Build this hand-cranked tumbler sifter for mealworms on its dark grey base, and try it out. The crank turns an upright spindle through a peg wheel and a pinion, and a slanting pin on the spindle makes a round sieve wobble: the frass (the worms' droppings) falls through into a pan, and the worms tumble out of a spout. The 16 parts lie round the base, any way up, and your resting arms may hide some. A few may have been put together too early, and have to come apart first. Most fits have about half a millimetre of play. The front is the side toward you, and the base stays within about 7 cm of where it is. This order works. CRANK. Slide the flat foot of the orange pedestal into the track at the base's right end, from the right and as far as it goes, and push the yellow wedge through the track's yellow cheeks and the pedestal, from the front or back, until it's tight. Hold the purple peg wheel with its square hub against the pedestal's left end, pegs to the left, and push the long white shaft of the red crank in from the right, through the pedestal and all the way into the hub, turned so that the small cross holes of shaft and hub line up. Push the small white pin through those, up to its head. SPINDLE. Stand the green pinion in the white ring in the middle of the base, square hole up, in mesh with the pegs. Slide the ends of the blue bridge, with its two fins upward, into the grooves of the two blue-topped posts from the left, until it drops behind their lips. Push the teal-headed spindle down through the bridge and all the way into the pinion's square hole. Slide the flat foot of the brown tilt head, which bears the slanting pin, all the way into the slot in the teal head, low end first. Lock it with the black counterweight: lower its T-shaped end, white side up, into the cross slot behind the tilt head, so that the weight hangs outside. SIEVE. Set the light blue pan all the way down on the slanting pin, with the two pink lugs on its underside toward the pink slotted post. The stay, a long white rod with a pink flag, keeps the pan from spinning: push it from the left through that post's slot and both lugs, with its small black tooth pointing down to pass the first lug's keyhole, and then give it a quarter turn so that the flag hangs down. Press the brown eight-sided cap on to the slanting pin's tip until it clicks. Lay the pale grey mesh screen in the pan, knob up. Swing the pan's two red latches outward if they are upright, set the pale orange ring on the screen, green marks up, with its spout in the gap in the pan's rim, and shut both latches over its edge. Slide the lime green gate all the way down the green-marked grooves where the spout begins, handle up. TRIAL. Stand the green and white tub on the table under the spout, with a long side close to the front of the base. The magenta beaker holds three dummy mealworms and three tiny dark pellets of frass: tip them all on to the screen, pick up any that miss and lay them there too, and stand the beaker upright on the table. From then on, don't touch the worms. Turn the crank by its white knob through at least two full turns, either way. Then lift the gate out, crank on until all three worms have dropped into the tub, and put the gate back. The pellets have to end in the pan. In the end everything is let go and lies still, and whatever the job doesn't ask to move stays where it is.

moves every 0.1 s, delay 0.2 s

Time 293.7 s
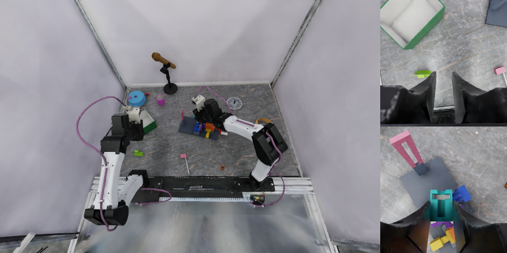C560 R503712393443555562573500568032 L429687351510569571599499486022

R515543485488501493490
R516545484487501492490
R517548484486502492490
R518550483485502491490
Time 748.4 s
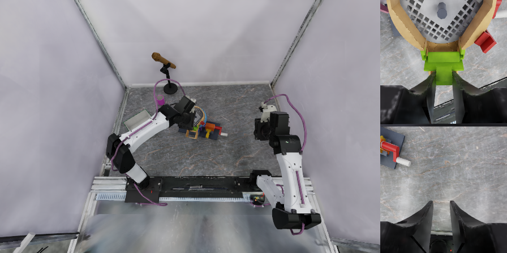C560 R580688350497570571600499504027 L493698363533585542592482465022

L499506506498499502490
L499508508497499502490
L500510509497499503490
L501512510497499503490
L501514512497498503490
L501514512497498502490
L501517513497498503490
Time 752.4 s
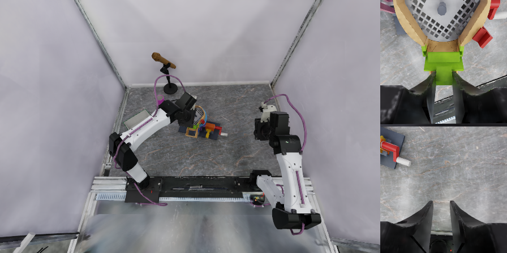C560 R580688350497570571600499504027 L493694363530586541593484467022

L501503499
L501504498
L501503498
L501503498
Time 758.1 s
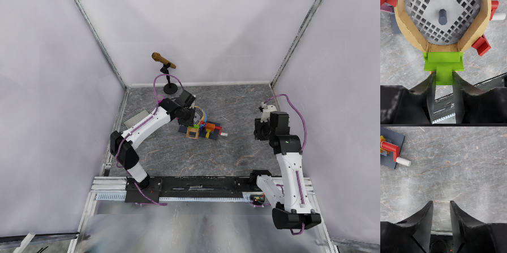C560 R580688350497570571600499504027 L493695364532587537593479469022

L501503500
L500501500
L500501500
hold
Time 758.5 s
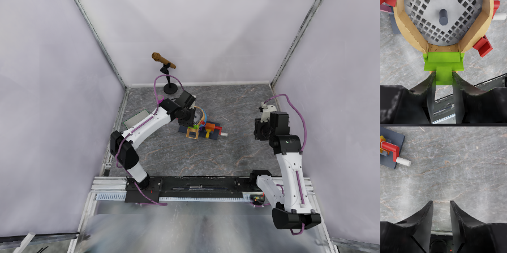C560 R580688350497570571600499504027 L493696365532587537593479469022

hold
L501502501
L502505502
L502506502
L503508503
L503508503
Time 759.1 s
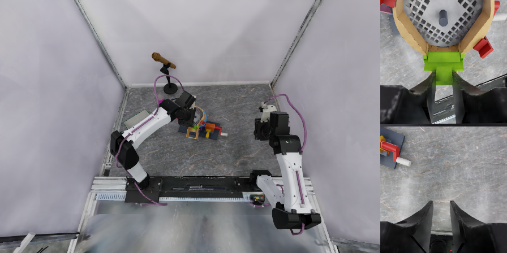C560 R580688350497570571600499504027 L493696365532587538593479469022

L502506503
L502507503
L502507503
L502506502
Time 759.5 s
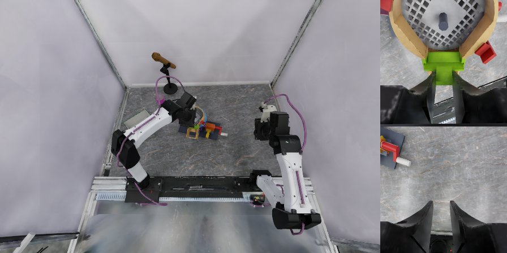C560 R580688350497570571600499504027 L494699366532587538593480469022

L502507503
L503508503
L502507503
L502505503
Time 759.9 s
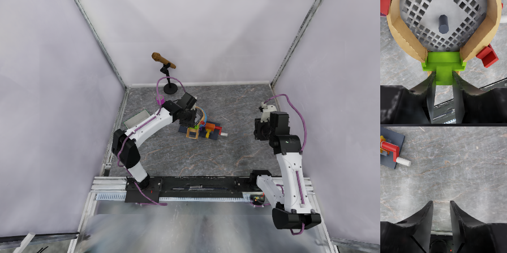C560 R580688350497570571600499504027 L495700366532587538593480469022

L501504502
L500500500
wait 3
L499499500
L499498500
L499498500
L499498500
L499499500
L500500500
L500500500500500500521
L500500500500500500521
L500500500500500500520
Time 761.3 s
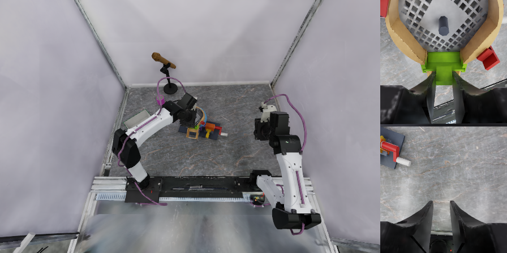C560 R580688350497570571600499504027 L495701366532587538593480469022

hold
hold
hold
hold
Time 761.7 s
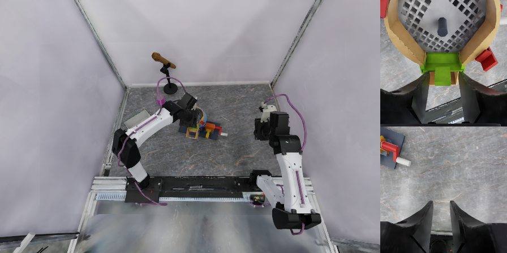C560 R580688350497570571600499504027 L495701367532587538593479468042

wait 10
L498491498501500500500
L497481498502500499500
L493477498
L489471499503500499500
L482471500504502500500
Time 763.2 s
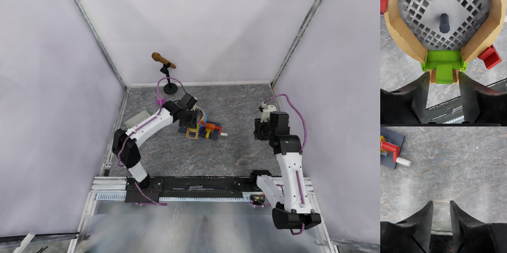C560 R580688350497570571600499504027 L494701366531588537593480469042

L475471500504504502500
L465480501502506505488
L459489503501508508488
L461496501500509509490
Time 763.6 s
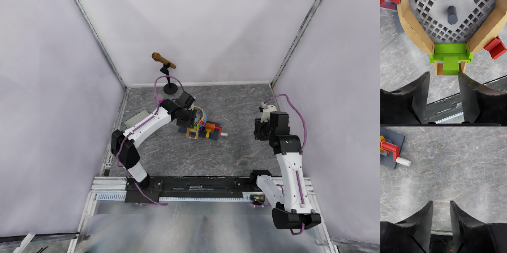C560 R580688350497570571600499504027 L490698365529589535593483467041

L447505504499509514500
L435511507498509519500
L425517508497508524500
L427518505498504525500
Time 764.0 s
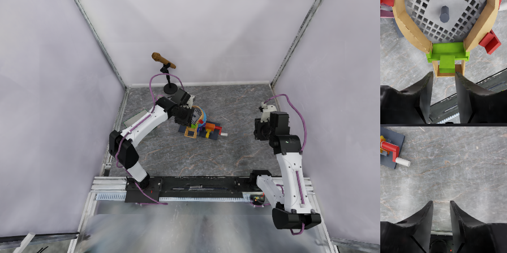C560 R580688350497570571600499504027 L489697366537587531587479456032

L428518503498500527500
L430519503499496527500
L430519503499494528500
L416523506498496531500
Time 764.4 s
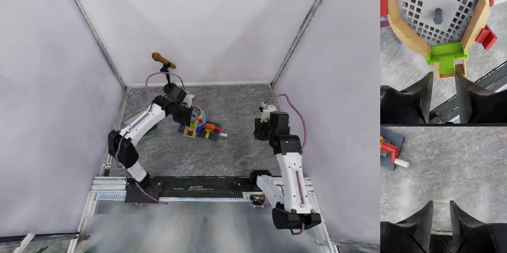C560 R580688350497570571600499504027 L488696367543586527581476446032

L416523506498495531500
L417523506498494531500
L420523505498492531500
L421522506499491531500
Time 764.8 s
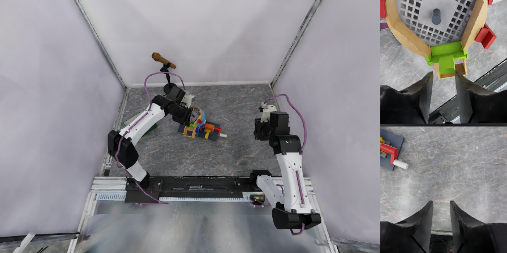C560 R580688350497570571600499504027 L487696367545586524578475442032

L422522506499490531500
L422522506499489531500
L422522506499489531500
L423522506499489531500
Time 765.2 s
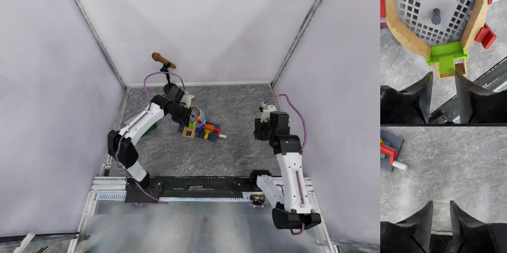C560 R580688350497570571600499504027 L486696367546586523577475441032

L423522506499489531500
L423522507499489531500
L423522507499489531500
L423522507499489531500
L423522507499489531500
L500500500500500500500
hold
L498501501
L494502502500498503500
L494502502500498503500
L497501501500499502512
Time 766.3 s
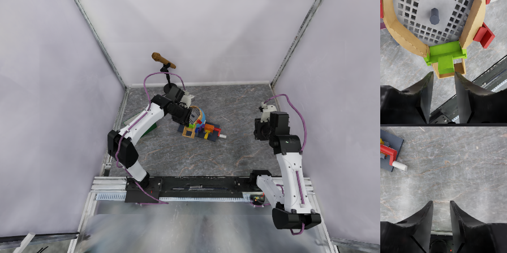C560 R580688350497570571600499504027 L487696366547586522576474441030

L499501500500500501512
L500500500500500501509
hold
L499500502501500500500
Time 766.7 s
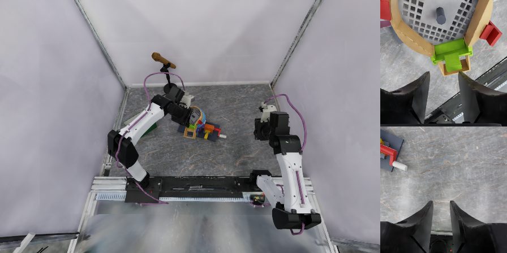C560 R580688350497570571600499504027 L486697366545586523577475441042

L496500503501499501500
L497500503501499501508
L498500502501499500508
L499499502500500500506
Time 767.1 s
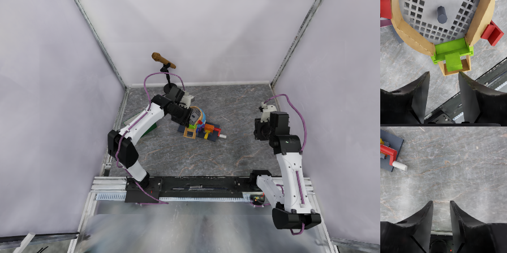C560 R580688350497570571600499504027 L485697366544587523578476442043

L499499501
hold
L500499502
L500499502
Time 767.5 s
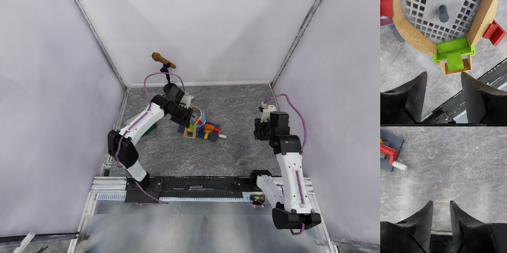C560 R580688350497570571600499504027 L485697366543587523578477442050

L500499502
L501499502
L502499501
L502499501
L502498500
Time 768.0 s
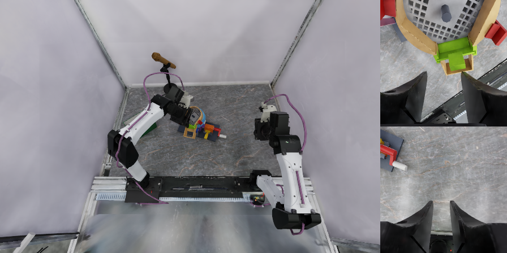C560 R580688350497570571600499504027 L484697367543587523578477442050

L502498500
L502498500
L502498500
L502498500
L502498500
L502498501
L502498500
L502498500
L501498501
L501498501
L501498501
hold
L499491500502500499500
L497484500502500498500
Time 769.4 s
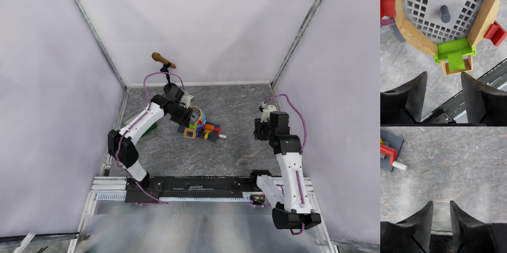C560 R580688350497570571600499504027 L485697367543587523578477442050

L494476497
L491472492500500498500
L486471488
L483472485
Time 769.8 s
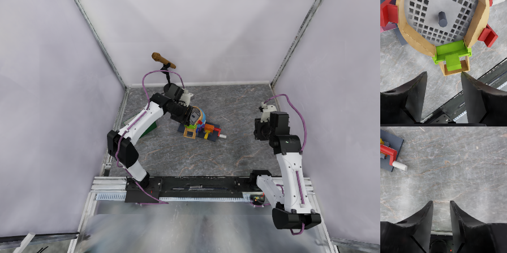C560 R580688350497570571600499504027 L485693368545586525577476441050

L483474484
L484477485
L486487486499500502500
L488496488498500503500
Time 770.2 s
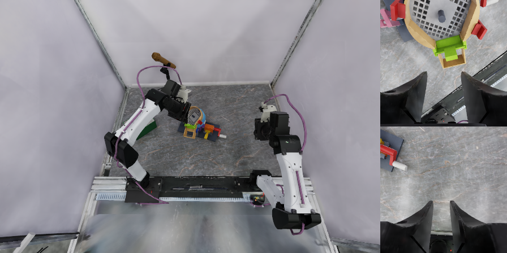C560 R580688350497570571600499504027 L483686367546585525577475441050

L489502490498499504500
L490502492498499504500
L491501493499499503500
L491501494499499503500
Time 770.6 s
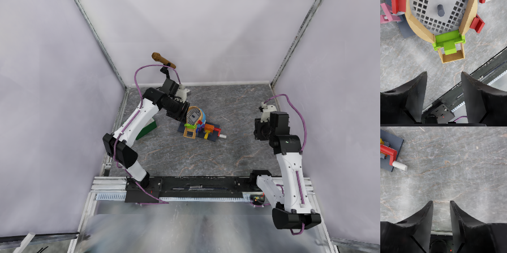C560 R580688350497570571600499504027 L482684366546586524577475441050

L491501494
L491501494
L491501494
L492501495
L493500496
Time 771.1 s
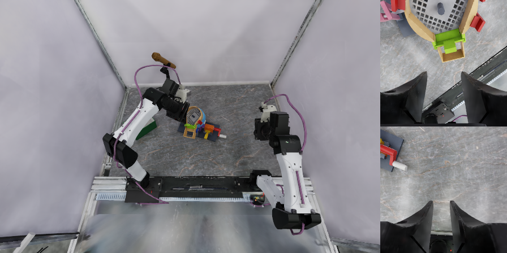C560 R580688350497570571600499504027 L482684365545586523577475442050

L494501497
L496503499
L498504500
L500504500
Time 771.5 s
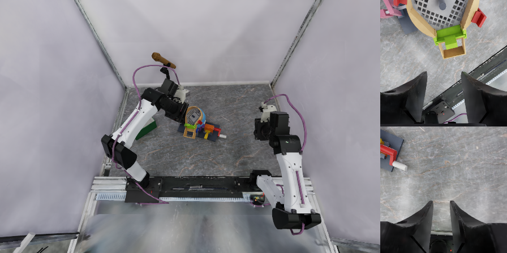C560 R580688350497570571600499504027 L480683364544587524578476442050

L501502500
L501502501
hold
hold
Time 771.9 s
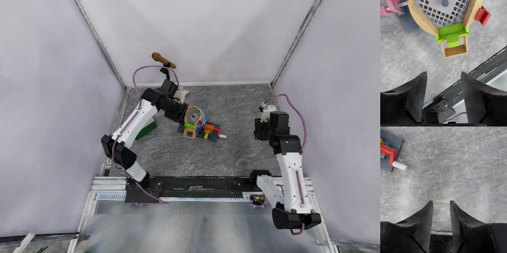C560 R580688350497570571600499504027 L479684364543587523578477442050

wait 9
L493508502500500503480
L484517503499500507480
L473526507498502511485
L464529510498503513500
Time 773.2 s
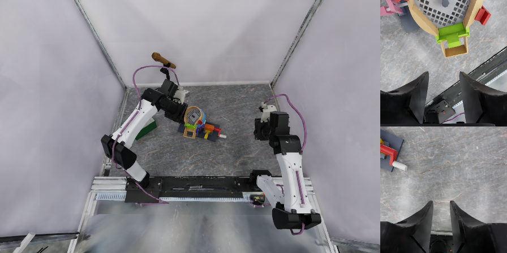C560 R580688350497570571600499504027 L479685364543587523578477442038

L470523510499503511500
L467524509499505512500
L465524508498506512500
L460526508498507513500
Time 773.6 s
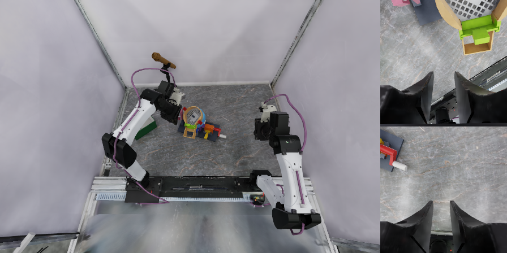C560 R580688350497570571600499504027 L470691367535591522580484442030

L456527509497507514500
L455528507496509514500
L456527507496510514500
L466521504496508511500
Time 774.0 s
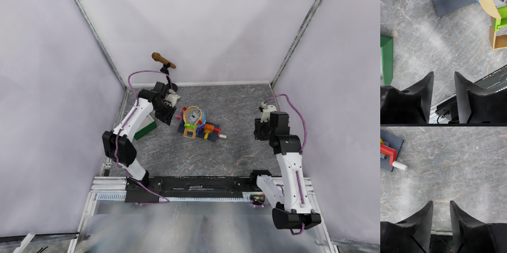C560 R580688350497570571600499504027 L459698370526595520578491438030

L466520503495508511500
L465520503495509511500
L458524502493510512500
L466520500493507510500
